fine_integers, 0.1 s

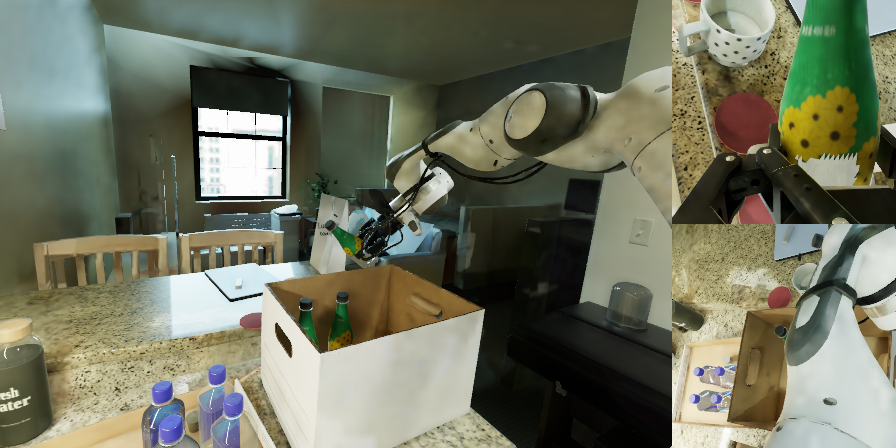R 818 -60 278, 46 55 -69, 89 -32 33, 65. Camera -7 479 549, 86 -48 -19, -48 -87 4
81767,-6047,27834,-21503,-17300,-11511,6492

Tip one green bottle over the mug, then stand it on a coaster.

84005,-8293,27663,-19207,-13589,-14319,2459
